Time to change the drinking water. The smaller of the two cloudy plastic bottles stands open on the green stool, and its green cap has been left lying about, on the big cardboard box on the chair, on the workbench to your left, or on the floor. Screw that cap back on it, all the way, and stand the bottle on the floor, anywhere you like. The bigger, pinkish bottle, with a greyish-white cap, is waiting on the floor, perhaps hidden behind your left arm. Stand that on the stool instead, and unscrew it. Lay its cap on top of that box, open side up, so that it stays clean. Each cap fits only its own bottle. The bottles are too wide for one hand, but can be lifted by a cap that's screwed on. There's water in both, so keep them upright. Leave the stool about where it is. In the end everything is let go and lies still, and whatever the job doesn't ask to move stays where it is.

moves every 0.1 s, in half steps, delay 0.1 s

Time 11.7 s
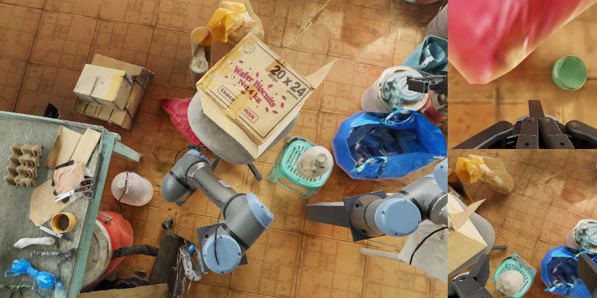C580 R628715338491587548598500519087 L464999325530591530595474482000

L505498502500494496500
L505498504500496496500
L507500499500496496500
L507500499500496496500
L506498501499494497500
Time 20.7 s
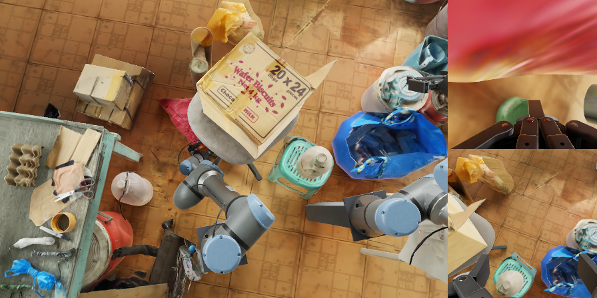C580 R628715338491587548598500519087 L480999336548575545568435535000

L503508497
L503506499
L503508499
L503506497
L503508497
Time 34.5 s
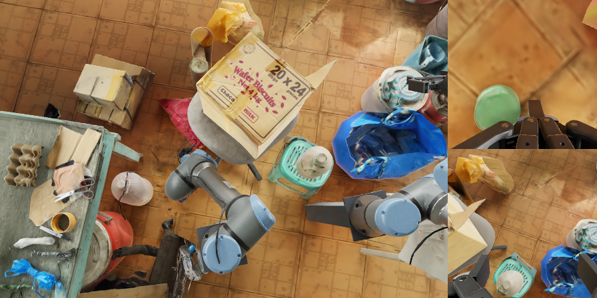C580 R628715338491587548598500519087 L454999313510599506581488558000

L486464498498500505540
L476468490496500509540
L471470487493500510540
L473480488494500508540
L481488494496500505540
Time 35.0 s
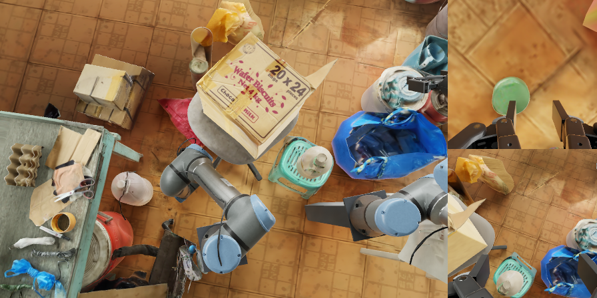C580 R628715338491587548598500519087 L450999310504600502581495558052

L488494497498500504535
L488494497498500504522
L487494499498500504510
L489494500
L489494500
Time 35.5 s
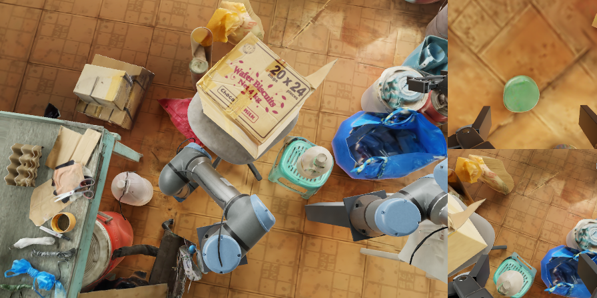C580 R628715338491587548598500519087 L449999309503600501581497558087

L492494499
L491496500
L490494498498500504500
L485490495498500505500
L486488496
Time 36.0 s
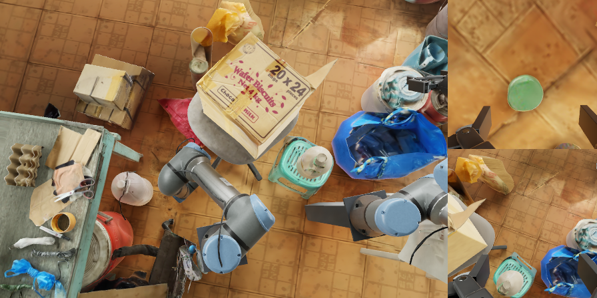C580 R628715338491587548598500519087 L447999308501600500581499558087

L489490500
L493496501
L493498501
L495498502
L496498500
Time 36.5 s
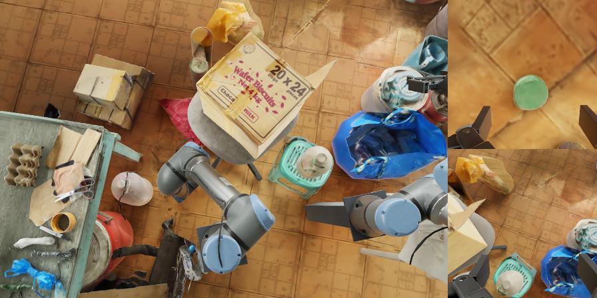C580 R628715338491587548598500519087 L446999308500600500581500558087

hold
hold
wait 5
L500516500
L499546502
L500574500
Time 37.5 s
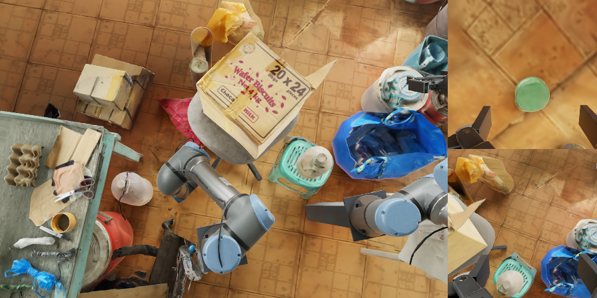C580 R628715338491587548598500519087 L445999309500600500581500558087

L504568495
L505538493
L505512493
L504502495
L504502495
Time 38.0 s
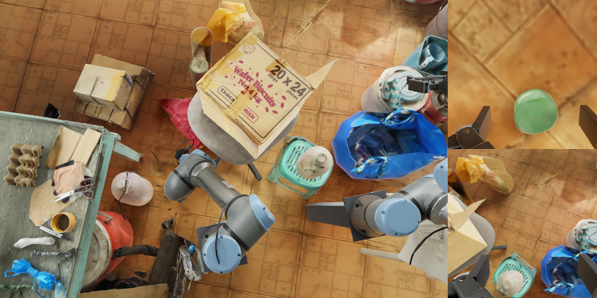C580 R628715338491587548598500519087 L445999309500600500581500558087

L503502497
hold
hold
hold
hold
L500500500500500500460
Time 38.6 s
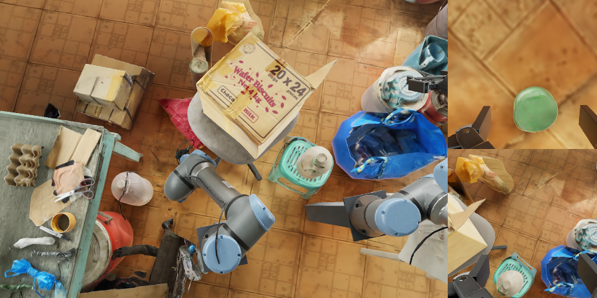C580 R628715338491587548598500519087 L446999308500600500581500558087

L500500500500500500460
L500500500500500500460
L500500500500500500460
L500500500500500500460
L500500500500500500460
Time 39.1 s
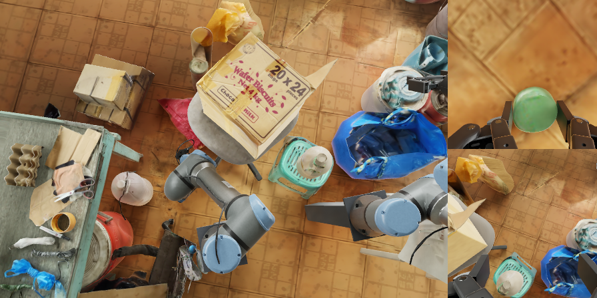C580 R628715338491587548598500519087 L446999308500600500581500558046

L500500500500500500460
L500500500500500500460
L500480500
L500460500
L499422502
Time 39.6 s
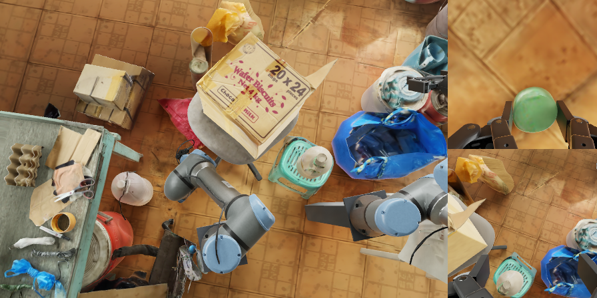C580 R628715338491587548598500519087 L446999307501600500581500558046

L495402507
L496426505
L493466506
L496498505
hold
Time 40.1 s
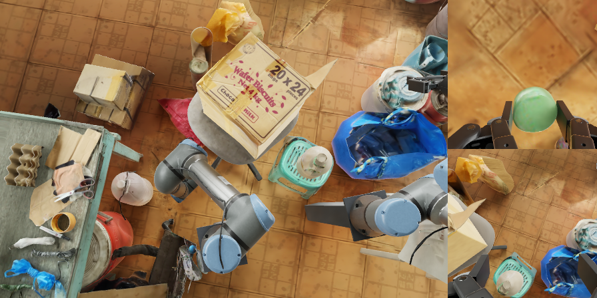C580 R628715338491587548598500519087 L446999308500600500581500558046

hold
L493494506
L479478523501502503490
L457454549505502504490
L432424575508504508490
L414396596510504511490
L397368614511506514490
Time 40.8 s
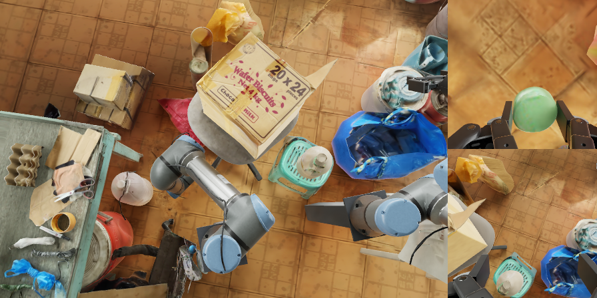C580 R628715338491587548598500519087 L436996319496600504582501557046

L390340626513506515490
L385312637515506515490
L388284641517506516490
L392258642518508519490
L402236634519510521490
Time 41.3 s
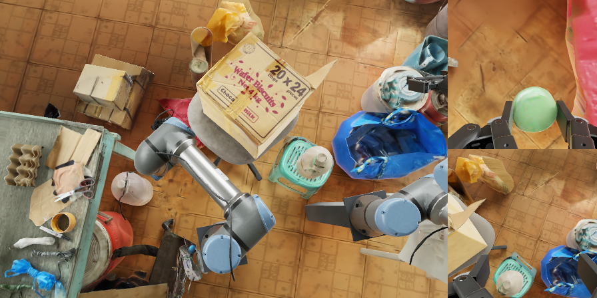C580 R628715338491587548598500519087 L411954348485598515585505553046

L441324585513506515490
L451314577513506515490
L457284577515506515490
L461302568513506515490
L472296560513506515490
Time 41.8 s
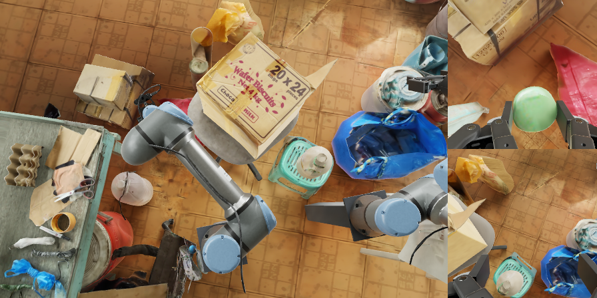C580 R628715338491587548598500519087 L398905368474592528586510549046

L483278549515506515490
L485298544513506515490
L497300531515506515490
L510286522515506515490
L522208520522508520490
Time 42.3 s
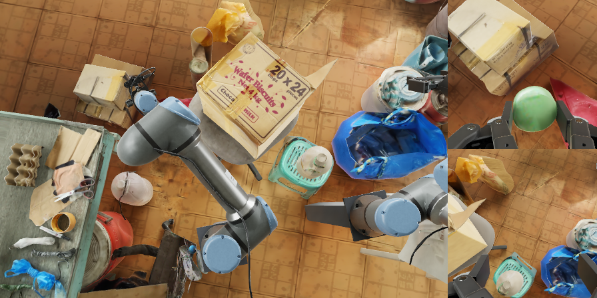C580 R628715338491587548598500519087 L397862376465586538587514547046

L531222505520508520490
L545246487518508519490
L552268475518506519490
L557298466516506518490
L555320463516506518490
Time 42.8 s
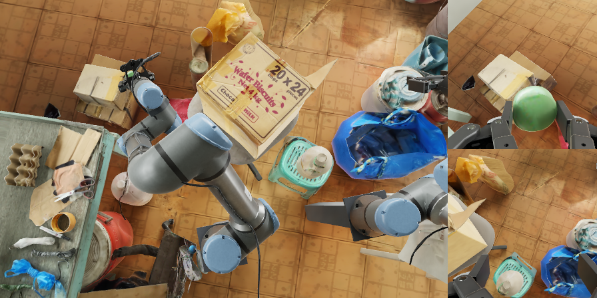C580 R628715338491587548598500519087 L406806373456573552587520545046

L553348460513506515490
L549374463512504512490
L541402466509502508490
L533432475506502507490
L519458482
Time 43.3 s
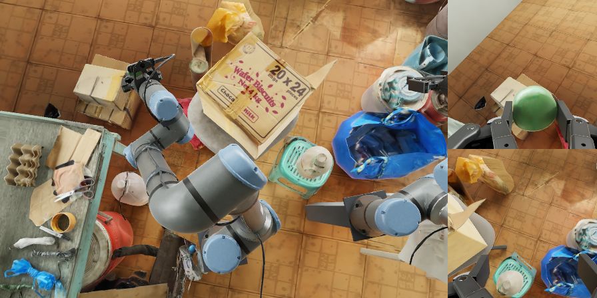C580 R628715338491587548598500519087 L416779366452565559586524544046

L510482491
L503494497
hold
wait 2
L514496504501504503490
L548488515498514505490
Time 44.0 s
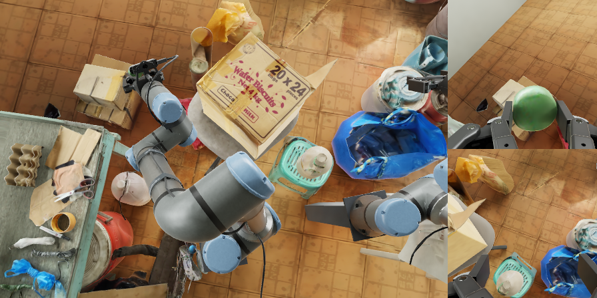C580 R628715338491587548598500519087 L418777365451564559586525544046

L601474529494528513490
L660462540490542518490
L710452540489554526490
L749444531486566531490
L781436512488574536490
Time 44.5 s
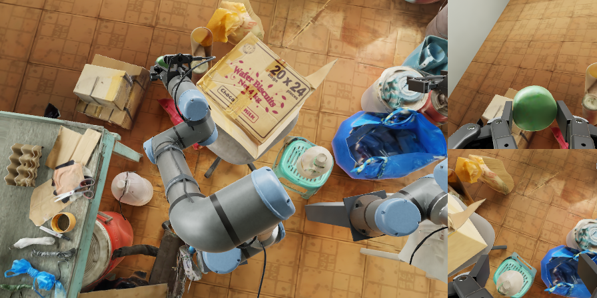C580 R628715338491587548598500519087 L454769372463562569591541512046

L803432487489580541490
L701456481495552526490
L702458462496556529490
L724456437498564534490
L705458441500558530490
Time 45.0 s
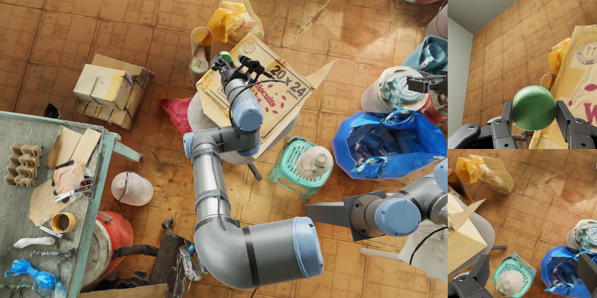C580 R628715338491587548598500519087 L509757367487559579570562465046

L690460422502556531490
L696458398503562532490
L676462407502556529490
L654466397506552527490
L649470384507552529490
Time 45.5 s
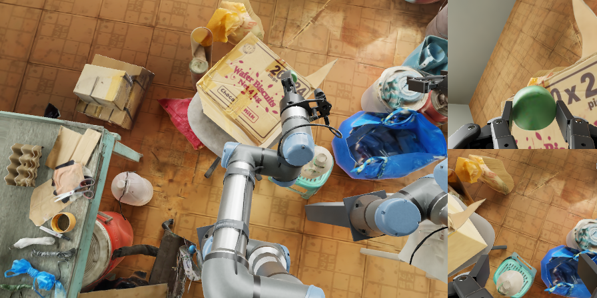C580 R628715338491587548598500519087 L547749349507557582537575445046

L689458338512570538490
L649464349512560532490
L613472368513550525490
L579480399509538519490
L545490437506524511490
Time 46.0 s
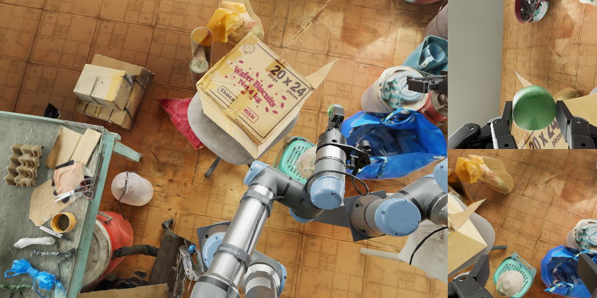C580 R628715338491587548598500519087 L580741317530554578492583446046

L518496473502510505490
L504500491
hold
hold
hold
